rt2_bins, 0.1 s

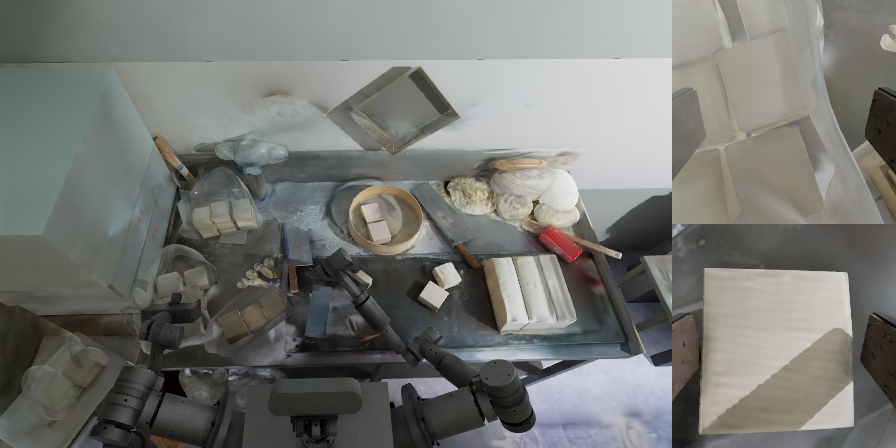R 473 -131 86, 30 -41 -86, -69 -71 10, 77. L 365 454 148, 54 2 -84, 2 -100 -1, 78. Camera -99 -24 1400, 52 -2 -85, -2 -100 1

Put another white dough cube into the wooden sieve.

0 128 128 128 130 127 128 0 128 128 128 128 128 128 0
